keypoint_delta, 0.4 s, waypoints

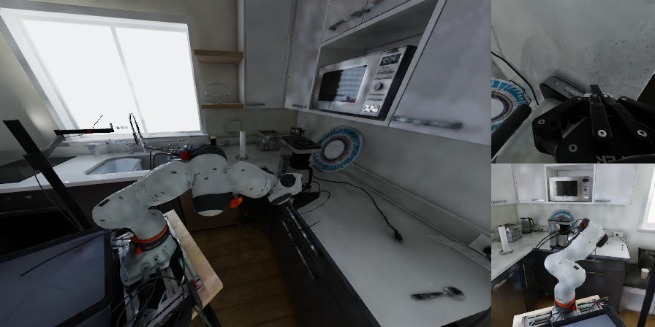R 347 591 717, 45 71 54, -81 58 -8, 0. Camera 619, 0 45 89, 100 0 0

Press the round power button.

R496497506502500499502500499
